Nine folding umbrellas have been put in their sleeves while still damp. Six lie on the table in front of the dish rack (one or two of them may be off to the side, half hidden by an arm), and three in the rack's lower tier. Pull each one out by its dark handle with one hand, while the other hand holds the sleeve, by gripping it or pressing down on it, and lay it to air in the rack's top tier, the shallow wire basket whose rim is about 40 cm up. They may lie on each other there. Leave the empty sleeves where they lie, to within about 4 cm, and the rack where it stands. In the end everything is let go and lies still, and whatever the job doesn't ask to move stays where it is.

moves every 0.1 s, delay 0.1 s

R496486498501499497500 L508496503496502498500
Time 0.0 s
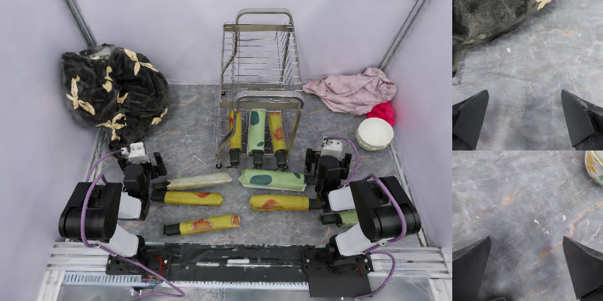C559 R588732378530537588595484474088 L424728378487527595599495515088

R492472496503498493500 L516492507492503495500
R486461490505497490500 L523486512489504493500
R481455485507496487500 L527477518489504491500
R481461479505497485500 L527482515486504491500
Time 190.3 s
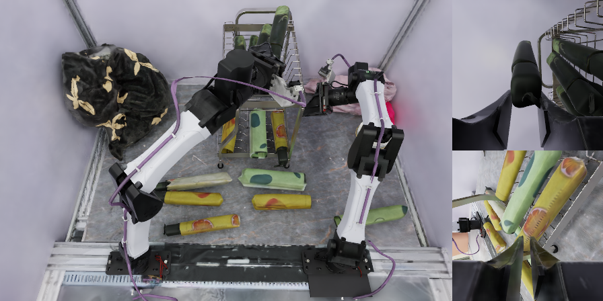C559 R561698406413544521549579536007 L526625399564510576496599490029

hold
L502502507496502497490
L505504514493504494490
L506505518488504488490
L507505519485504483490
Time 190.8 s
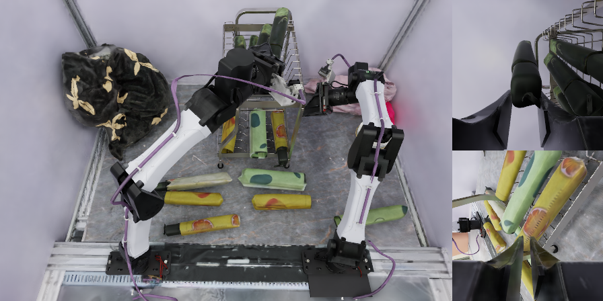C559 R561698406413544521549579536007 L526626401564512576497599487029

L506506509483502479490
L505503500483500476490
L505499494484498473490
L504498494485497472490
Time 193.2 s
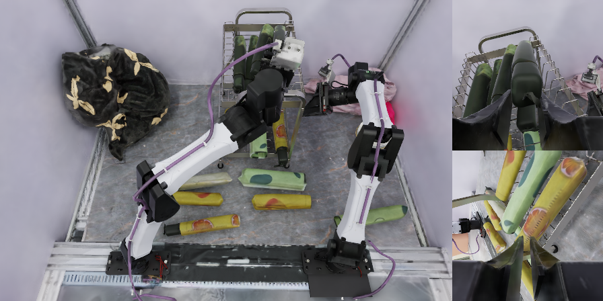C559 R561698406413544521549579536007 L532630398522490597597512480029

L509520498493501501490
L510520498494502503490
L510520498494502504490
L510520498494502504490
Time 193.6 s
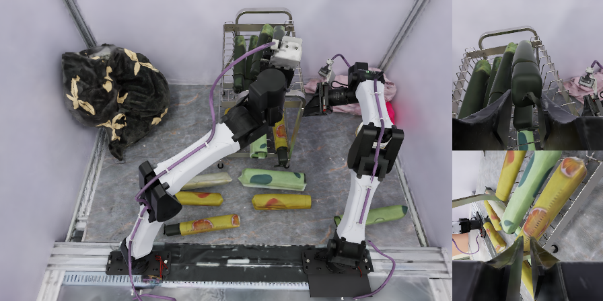C559 R561698406413544521549579536007 L532630398519491598598507482029

L510520498494502504490
L510520498495502505490
L509520498495503506490
L509520498496503506490
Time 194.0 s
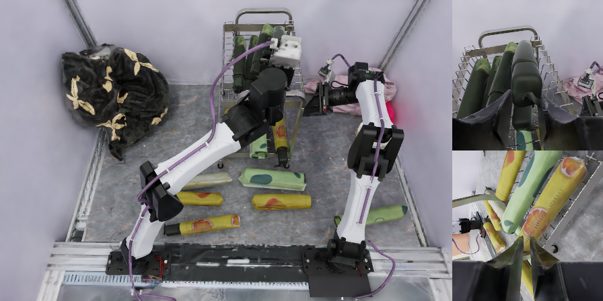C559 R561698406413544521549579536007 L532630398518492598598505482029

L508518499496503505490
L508517500497503505490
L508515500497503504490
L507513501498502503490
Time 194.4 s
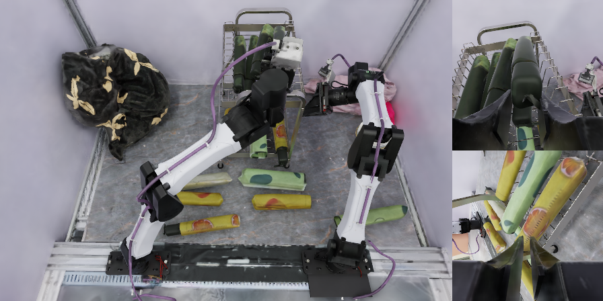C559 R561698406413544521549579536007 L532632398519494598598507482029

L506511501498502503490
L506509501
L505508501
L501503502
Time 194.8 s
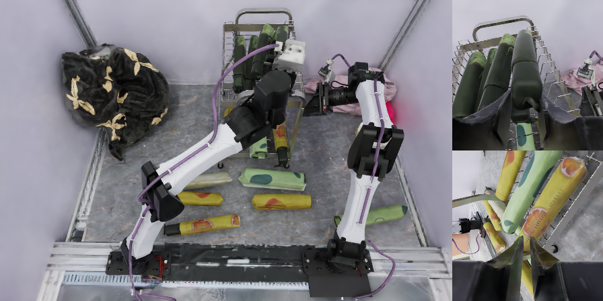C559 R561698406413544521549579536007 L534635397520497598598509480029

L498495501
L498493501
L498493501
L498493501
L498493501
L498493501
L498493501
L498494501502500498517
L498494500502500498517
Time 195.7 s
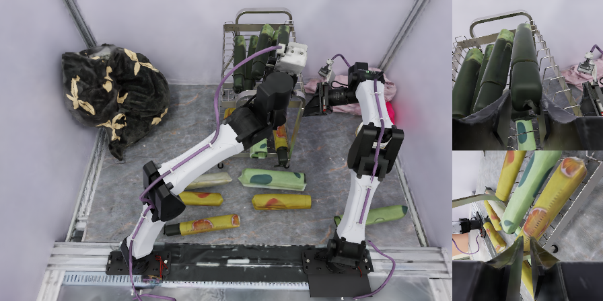C559 R561698406413544521549579536007 L534637398520498598597510480029

L499494500502500498516
L493493500502497498500
L489493501501494499500
L488494501501494499500
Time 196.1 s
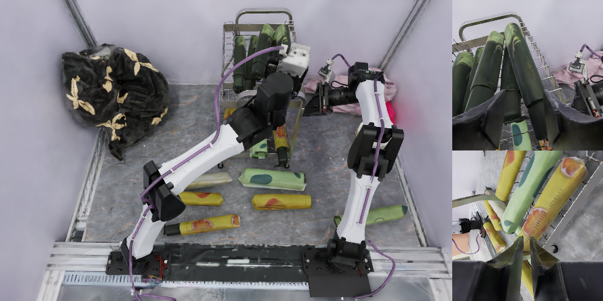C559 R561698406413544521549579536007 L537637397526497596596510474045

L488494501501494499500
R498502498497501497540 L488489494503495498500
R496505495494502494540 L490484487505496498500
R493509490489503489540 L490481472506497498500
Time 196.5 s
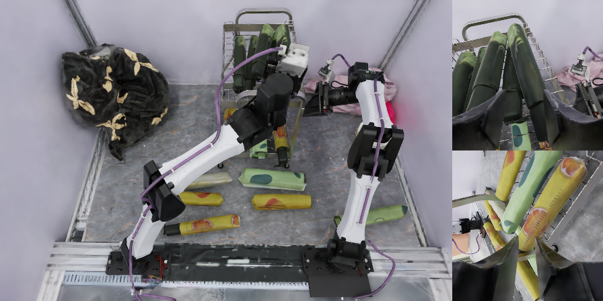C559 R561698406413545522550579535033 L537637397524496597597509477045

R491513486485504485515 L490478461506498499500
R487514482482504482509 L491477452506499499500
R487513478480505481500 L491477450506499498500
R490511477481505482500 L489475452506499501510
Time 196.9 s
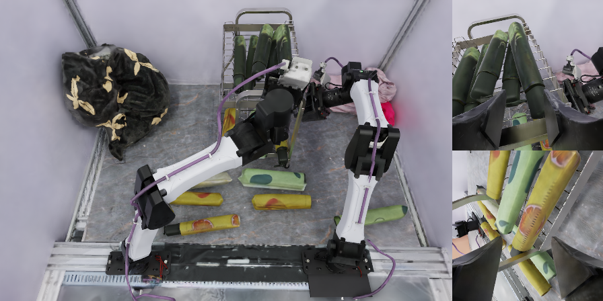C559 R558702404419556517559577525060 L537636386523492597597511477045

R494508478483506483500 L486472454507499503510
R497505480485506484500 L486470455507499506507
R496505479484506483500 L486484459508500511500
R495504478483505482500 L486499463509501515500
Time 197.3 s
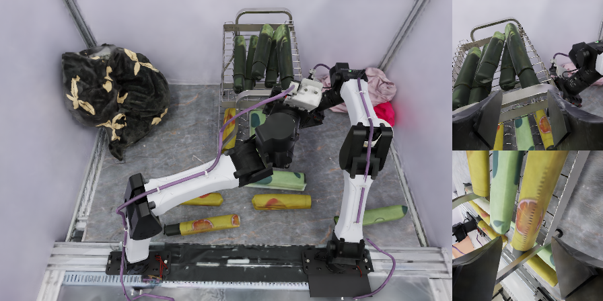C559 R555707400429569510570571511060 L538633371526489596596517476054

R495501480486504485500 L488506473508501515500
R496500484488504486500 L491514481508501515500
R499503486489504488500 L493516486509502515500
R501504488490504489500 L492515489508502513500
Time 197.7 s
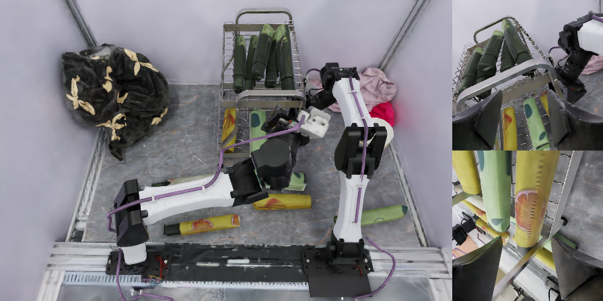C559 R553708396438578503578562501060 L537640362532488594590535474054

R502503491493502492500 L494517491508503514500
R502503494495501494500 L496516492509505513500
R502502495497501495500 L497515493508506512500
R502501496497501496500 L500519494508507512500
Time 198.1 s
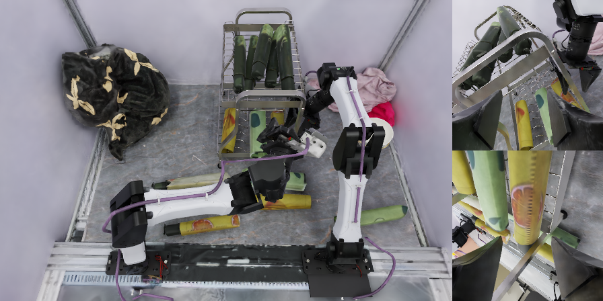C559 R553708394442581500581558496060 L535652360534490593581553476054

R501501496498500496500 L502520496508508513500
R501500496498500497500 L502520497508507512500
R500500498 L503524498508508514500
L505526499508508514500
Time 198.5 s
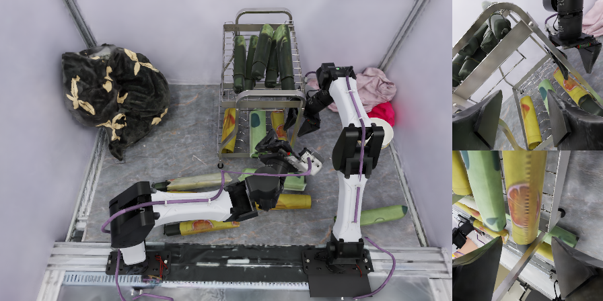C559 R553709394444583499583556495060 L535664359540492591570567475054

L506528500508508514500
L507534503508507515500
L508540506508507517500
L507541507507506517500
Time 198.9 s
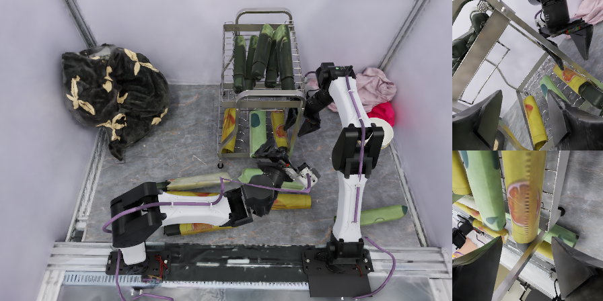C559 R553708393445583499583555495060 L536673358547493588558577475054

L507543508507507518500
L506541507507507517500
L506537507507507516500
L506540507507507517500
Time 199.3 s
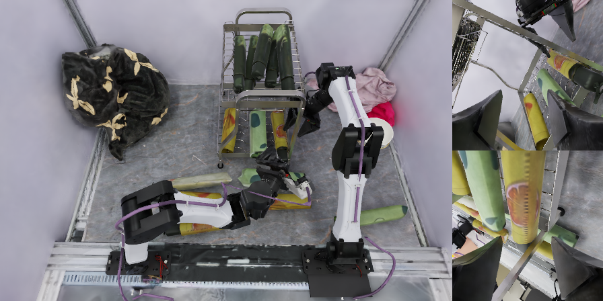C559 R553709394445583499583555495060 L536687360552498585541588477054

L507541507507507517500
L506538507507507516500
L506537507507507515500
L505533507506507514500
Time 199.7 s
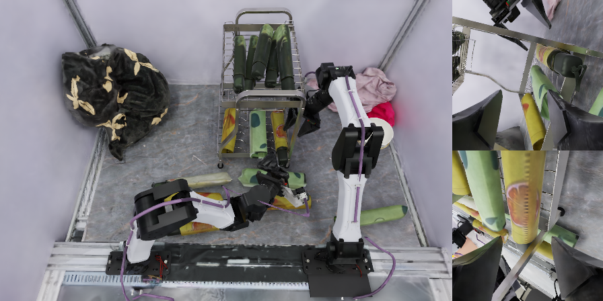C559 R553709394445583499583555495060 L537701361557504582523595480054

L505527507506506512500
L504523506505505510500
L503516504504504507500
L503514504503504506500
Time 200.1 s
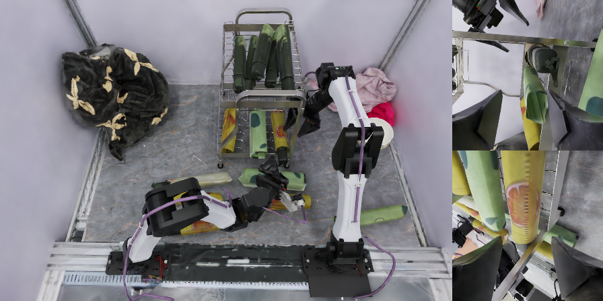C559 R553709394445583499583555495060 L538709362560508580509598483054

L502512504503503505500
L502512505502503504500
L501514505502502504500
L501514505502502504500
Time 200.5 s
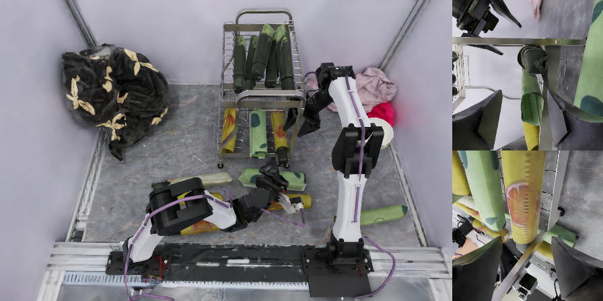C559 R553709394445583499583555495060 L538712363561509579504599486054

L501513504502502504500
L501513504501502504500
L501509504501502503500
L500506504
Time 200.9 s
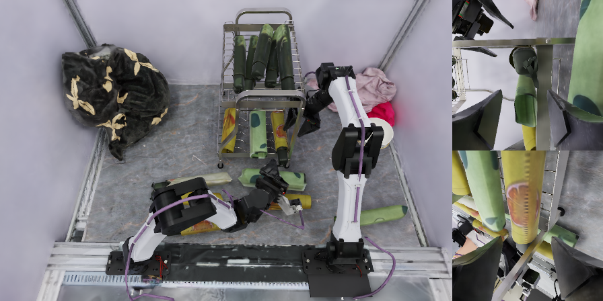C559 R553709394445583499583555495060 L538715363562510578500599487054

L500505504
L500504504
L500505503
L500505503
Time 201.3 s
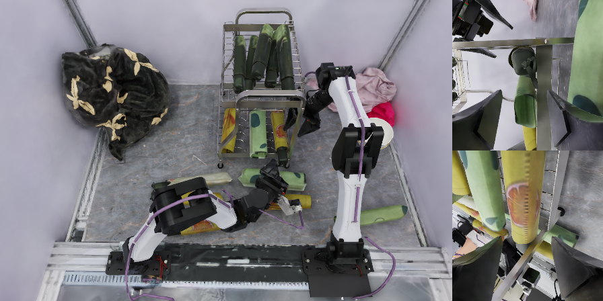C559 R553709394445583499583555495060 L538716363562510578499599488054

L500505503
L500503502
hold
hold
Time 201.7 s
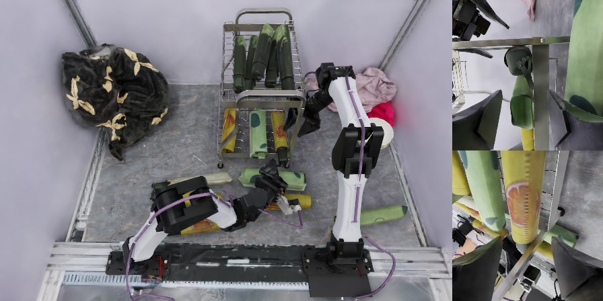C559 R553709394445583499583555495060 L538717364562511577498599487054

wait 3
R494505499 L505499506500501500500
R488511499500502500500 L509498513
R483517499 L514498519500502500500
R479521498 L519497522
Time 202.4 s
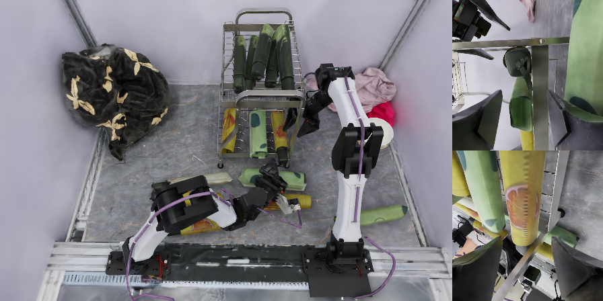C559 R552711393445583498583555493060 L539718365563511577498599487054

R479516501503502500500 L522496522
R481513503505502500500 L523498519
R488504504506502500500 L518500513
R488505504506501500500 L515501511
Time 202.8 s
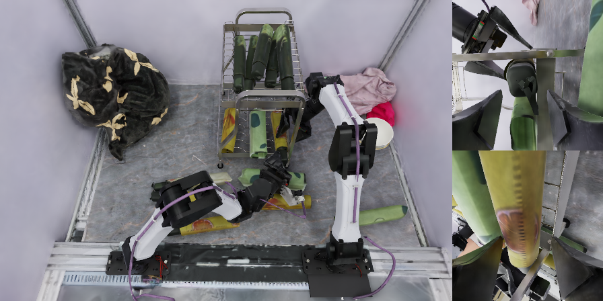C559 R548718392445583496583555491060 L543717372564510577500599488054

R485509504505500500500 L514500510
R484510503505500501500 L513498510
R483511503504499501500 L512497509
R483511503504498501500 L508497506
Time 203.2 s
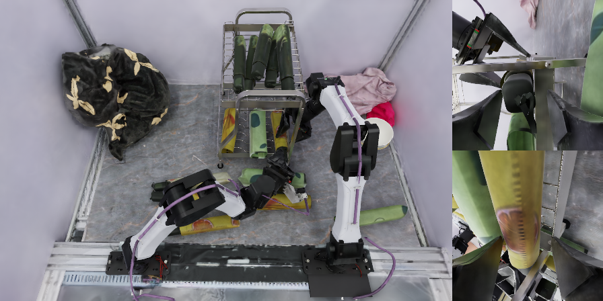C559 R548718392445584498583554490060 L546718374564510576499599487054

R484511503503498501500 L507497504
R485512503503498501460 L506497503500501500460
R486513503503498501460 L506497503500501500460
R489509502503498500460 L505492502496500501460
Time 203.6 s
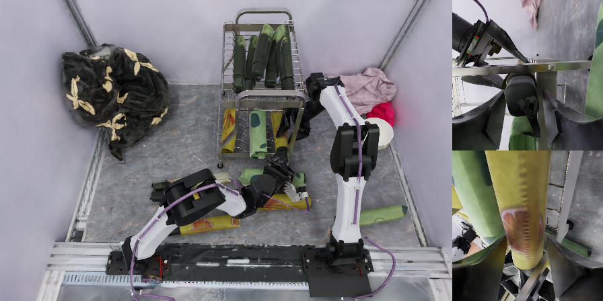C559 R546717392443582499582556490047 L546717375564509576500599488039

R494506500502498498460 L506490498491501502466
R495506498501498497460 L506490496491502502465
R495506497500498497460 L506491495492502500465
R495506497500498497490 L505492495494502498490
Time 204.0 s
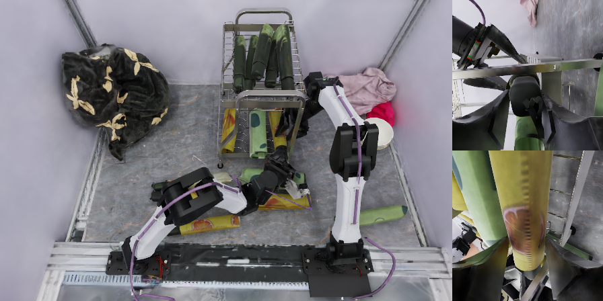C559 R545717394443582501582557491044 L546716377563513577496599486035

R495506497500498497490 L505493495495502497490
R495506497500498497490 L504493495495502496490
R495506497500498497490 L504492495495502496490
R496506497500498497490 L504492495496502496490
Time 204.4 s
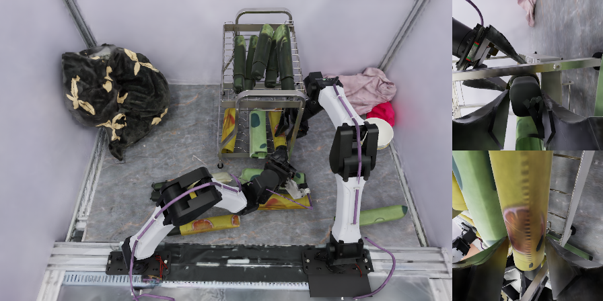C559 R545717393443582501582557491044 L546716377562515577495599484035

R496506497500498497490 L504493495496502496490
R496506497 L504494497497502496490
R496506497 L504495498498502496490
R496506497 L504495498498502495490
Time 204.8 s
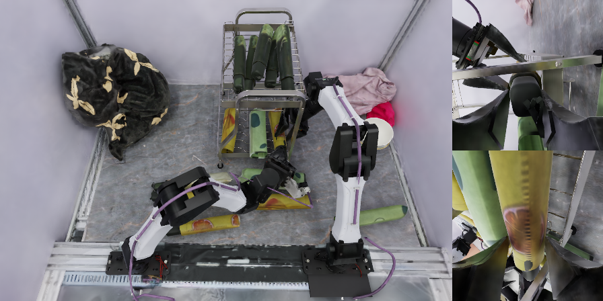C559 R545717393443582501582557491044 L546716377562517577494598482035

R497506497 L504496498499502496490
R497506497 L504496498499502496490
R497506497500498498490 L505497498500502497490
R497507497500498498490 L504497498500502497490
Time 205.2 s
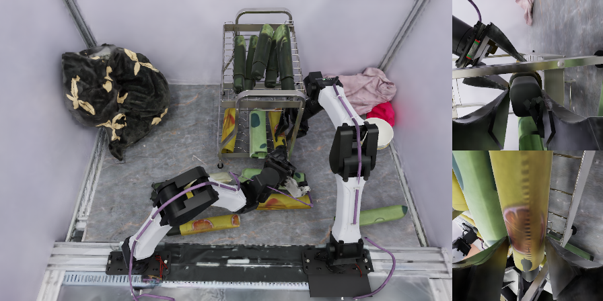C559 R545717394443582501582557491044 L546715377562517577496598481035

R497507497500498498490 L504497498
R496507497500498497490 L504498498
R496507497500498498490 L502497492
R497507497500498498490 L500496486
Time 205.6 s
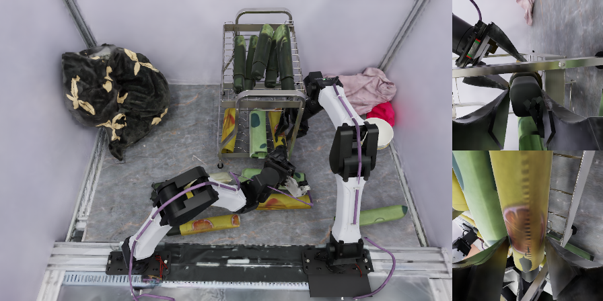C559 R545717394443582501582557491044 L546715377562517577498598481035

R497507497500498498490 L500494474
R497507497500498498490 L500492463
R497508498501497497490 L501491450
R499509501503498497490 L503490442502502502490
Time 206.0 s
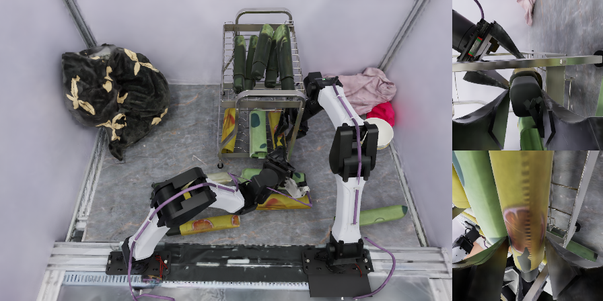C559 R544716392442582499581557489044 L545714374562516576500598479035

R500510503503498497490 L503492447503502502490
R501510507504499497490 L504492446504502503490
R501510509505499497490 L504492445504502504490
R501510510505500497490 L504493451505503504490
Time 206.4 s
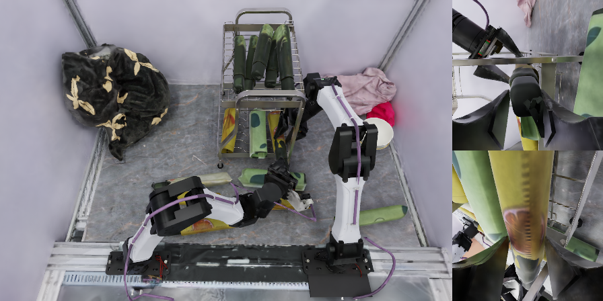C559 R544716390443582496582557490044 L545711362562516577502597477035

R501510511505500498490 L503492447505503504490
R501510512505501498490 L502491446505503504490
R501509513505502499490 L502492451505503505490
R501509513505502499490 L501491448505503505490
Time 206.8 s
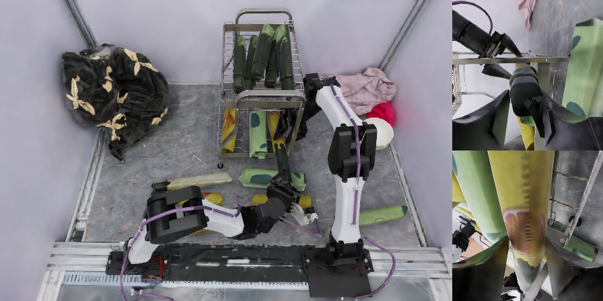C559 R543717389444583495583556492044 L546709350562516577504597477035

R502508514505502499490 L500491447506503506490
R502508515506503499490 L499493453506502506490
R502508515506503499490 L497494455506502506490
R502507514505502500490 L495495464507500507490
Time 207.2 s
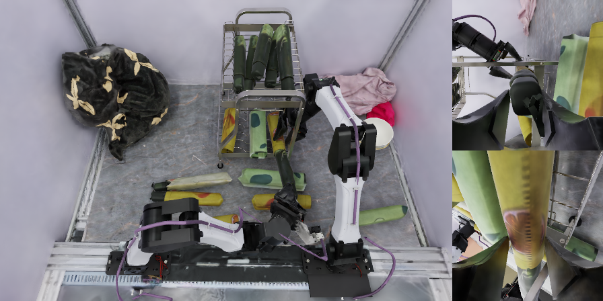C559 R543717389444583495583555492044 L548706336564516575504597476035

R502507513505502499490 L494496471507499507490
R503507511505501499490 L493496475507499507490
R503507509504501499490 L492495483508498507490
R504507504 L488491494509494506490
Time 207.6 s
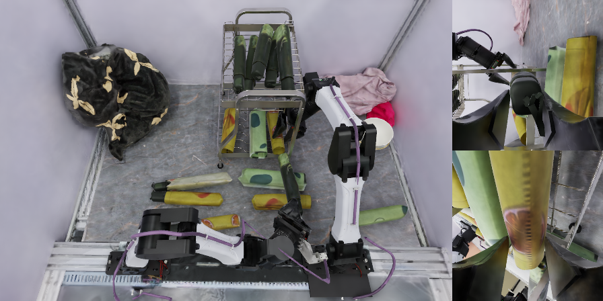C559 R543717392444583499582556492043 L551707323570518569502596473035

R505506501 L483487504511490506490
R505506500 L481485510512488506490
R505506500 L481482509513488506490
R505506499 L481480508514487505490
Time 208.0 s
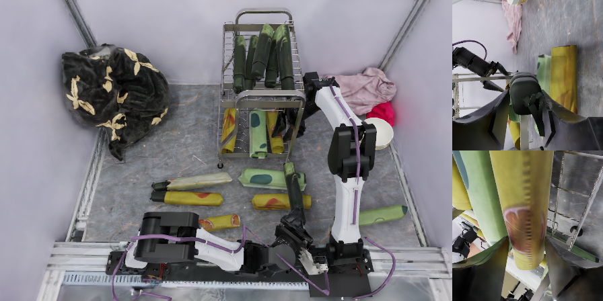C559 R542717393442582500582557492043 L552709318573521565500595470035

R506506499 L481478507514487505490
R506506499 L481477509514487504490
R506506499 L480477513514486504490
R506506499 L480476517514486503490
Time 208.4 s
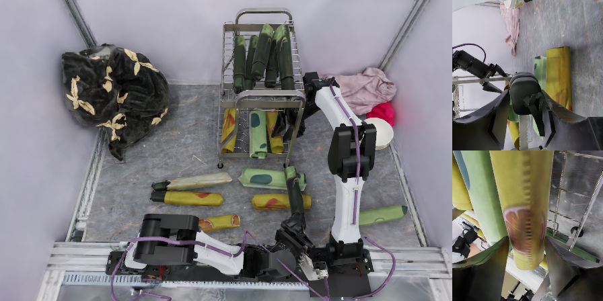C559 R542717393442581501581558492043 L552710315574522564498595470035

R506506498 L480476518514485503490
R507506498499499497490 L480476519514485503490
R507506498499499497490 L480476519514485503490
R507506497499499497490 L481477518513486503490
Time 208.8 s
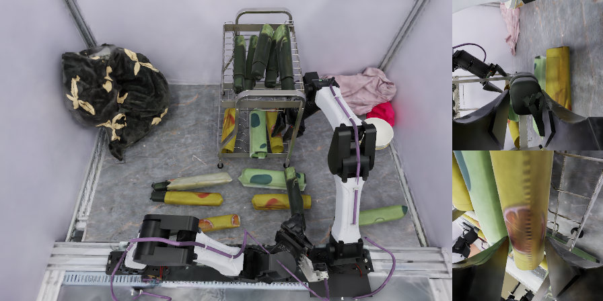C559 R542717393442581501581558492043 L552710315573521565498596471035

R507506497499499497490 L483478516513488504490
R507505497499499497490 L485481514511490504490
R506505497499499497490 L488487511510491505490
R506505497 L490494509508493506490
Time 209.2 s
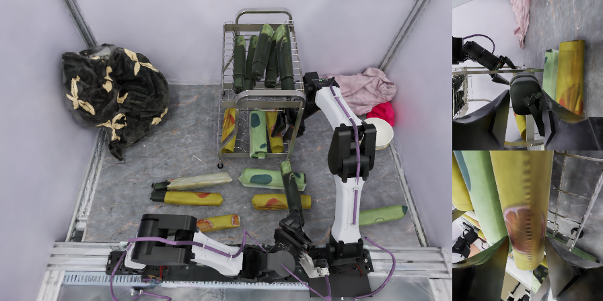C559 R542717393442581501581558492043 L550705317569516570502597475035

R506505497499499497490 L493499507506495506490
R506505497 L496501504504497505490
R506505497 L499503502502499504490
R506505497 L501504501
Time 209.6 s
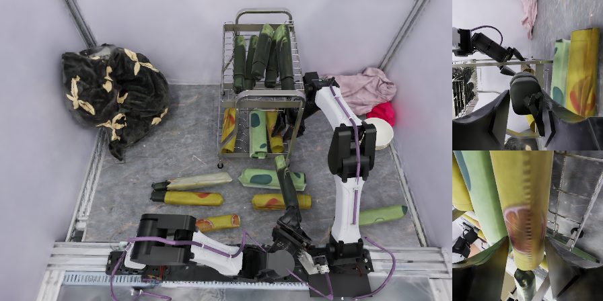C559 R542717393442581501581558492043 L547703319565514575500598481035

R506505497 L502504500
R506505497 L502504500
R506505497 L502504500
R506505497499499497490 L502505500
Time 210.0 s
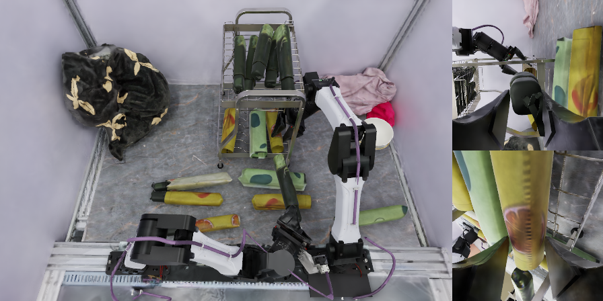C559 R542717393442581501581558492043 L547703319564514575500598482035

R506505497 L501505499
R506505497 L501505499
R506505497 L501504499
R506505497 L501504499
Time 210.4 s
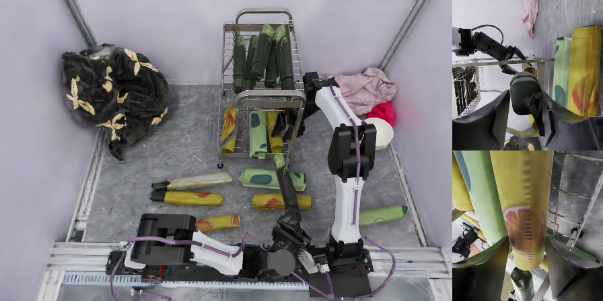C559 R542717393442581501581558492043 L547703319564515575499598482035

R506505497 L501503499
R506505497 L501503499
R506505497 L501503499
R506505497 L500502499
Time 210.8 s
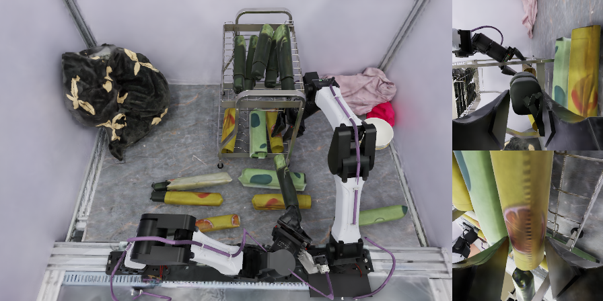C559 R542717393442581501581558492043 L548703319565515575498598482035

R506505497 L500502500
R506505497 L500502500
R505509498 L500494497502500500490
R504513498 L499486494503501500490
R504513498499499497517 L499472489506501500490
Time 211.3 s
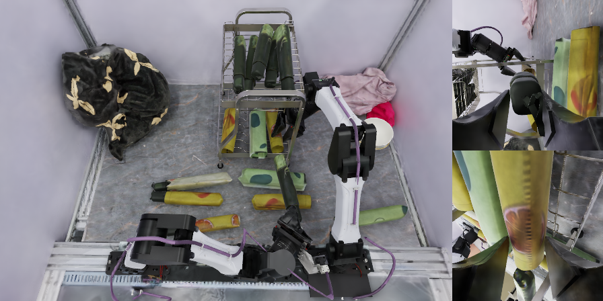C559 R542717393442581501581558492043 L548703319565515575498598481035

R504513497499499497517 L498458485509501500490
R504513498499499497517 L497455487508501500490
R506501497 L495443485509500498490
R508488498 L493436487510500497490
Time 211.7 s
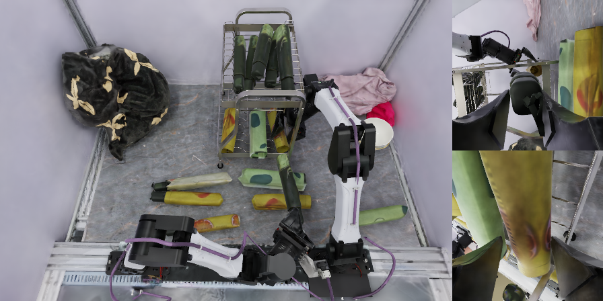C559 R543721393445583501583555493059 L549699316567514573495599486035

R511478498 L491433486511499498490
R510477498 L491444490509499498490
R513471498 L491444491509498499490
R515467498499501503500 L491444490510499500490
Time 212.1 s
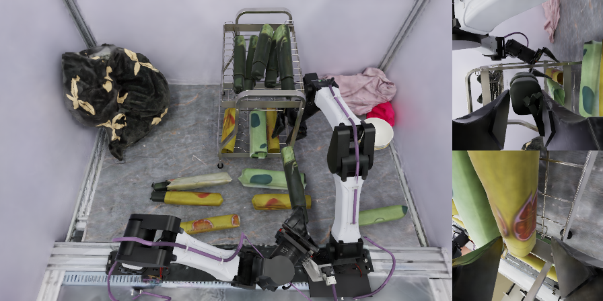C559 R545720394447585500584553495059 L548686312568507573497600494035

R517463498498501503500 L490440488511500500490
R513467496498501503500 L491447490509500500490
R507471494498500504500 L490443491509501499490
R503476491497499504500 L490441493510501499490
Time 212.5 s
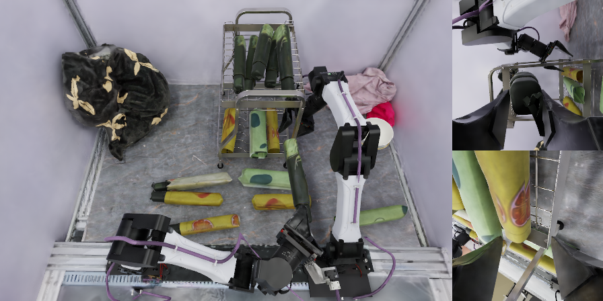C559 R550715396448585502585552494059 L547674310568501574496600502035

R501476492497499504500 L489438493511501500490
R500476495499500505500 L490446494509501500490
R499478495499500505500 L490444496508501499490
R499480494499501505500 L490443498509502500490
